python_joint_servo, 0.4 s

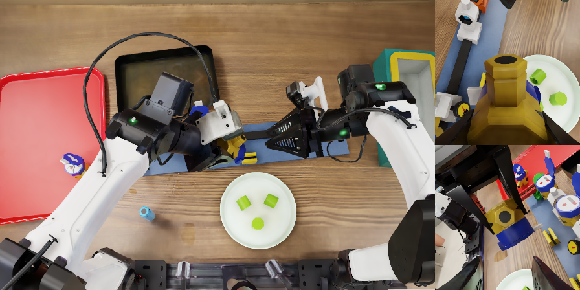R joints 3 93 69 -71 -70 -58, 260 -74 230, -9 94 -33, 81 -13 -57, 38. L joints -26 82 65 -48 37 37, 247 17 199, 5 -69 -72, -94 -28 20, 44. Camera 24 35 906, 31 0 -95, -1 -100 0
right.servo_j([0.049, 1.618, 1.199, -1.234, -1.222, -1.004])
right.gripper.move(0.038)
left.servo_j([-0.458, 1.433, 1.139, -0.837, 0.641, 0.637])
left.gripper.move(0.044)

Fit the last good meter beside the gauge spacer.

left.servo_j([-0.489, 1.451, 1.114, -0.796, 0.656, 0.598])
left.gripper.move(0.033)
